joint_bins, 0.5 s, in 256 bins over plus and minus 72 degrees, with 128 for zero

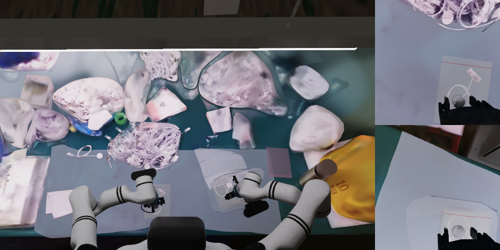R joints 48 63 -155 -107 -113 -57 44, 275 -250 54, 10 2 -99, -39 92 -2, 51. L joints -48 -105 130 101 129 99 -267, 234 102 53, 0 0 -100, 18 -98 0, 49. Camera 24 -42 1283, 44 0 -90, -1 -100 0

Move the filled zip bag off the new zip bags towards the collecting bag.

125 130 128 130 119 132 131 195 125 121 132 119 131 123 130 187
